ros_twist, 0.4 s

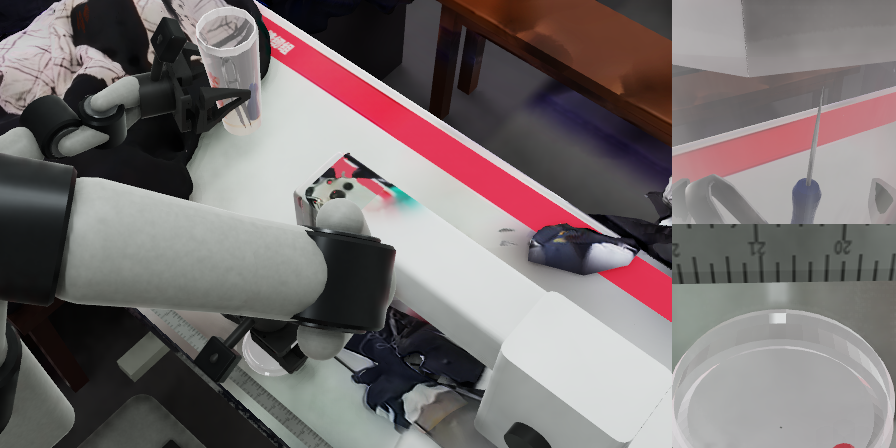R 275 -116 13, -1 1 -100, 0 100 1, 89. L 473 140 179, 90 -39 -17, -40 -92 0, 69. Camera -10 -506 1034, 39 37 -84, 67 -74 -1

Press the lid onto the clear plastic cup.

right_twist: {linear: {x: 0.000, y: -0.001, z: 0.001}, angular: {x: 0.00, y: 0.00, z: 0.00}}
right_gripper: {position: 0.081}
left_twist: {linear: {x: 0.000, y: 0.000, z: 0.000}, angular: {x: 0.00, y: 0.00, z: 0.00}}
left_gripper: {position: 0.067}
